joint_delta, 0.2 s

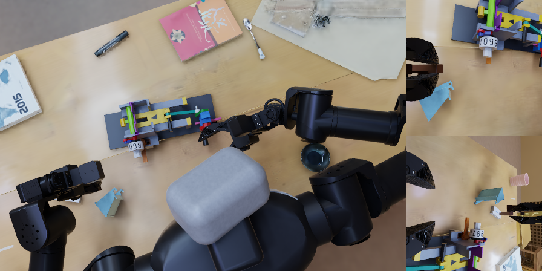R joints -17 -69 50 -137 -31 24 33, 245 -36 159, 0 80 -61, 100 0 0, 55. L joints 23 47 14 -140 -27 29 -95, 275 276 163, 2 -33 -94, -100 6 -4, 15. Camera 96 24 1403, 15 -6 -99, -35 -94 0

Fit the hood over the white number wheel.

R500500500500500500500501 L427471430573620484512485
